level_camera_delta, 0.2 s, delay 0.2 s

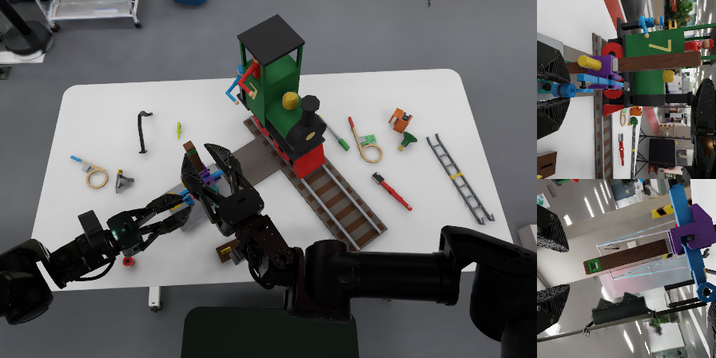R -140 574 297, -57 -4 82, -79 -25 -56, 39. L -195 747 254, 79 24 56, 57 3 -82, 17. Camera 856, -1 92 39, 100 1 0

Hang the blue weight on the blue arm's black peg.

R500500500500500500501 L502500497500501500483
